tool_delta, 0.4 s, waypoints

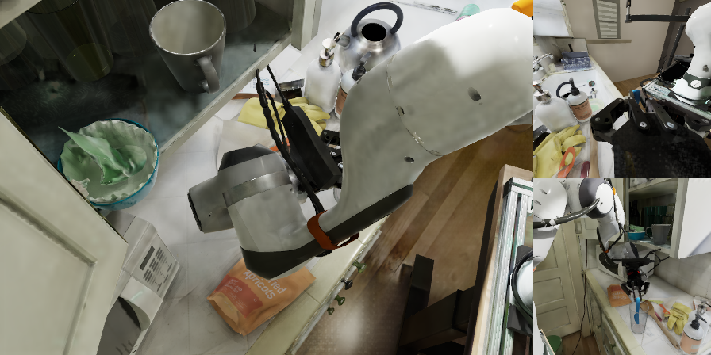R 192 680 396, 88 19 43, 43 3 -90, 21. Camera 870, 0 89 45, 100 0 0

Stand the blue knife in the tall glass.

R491505499497497500479
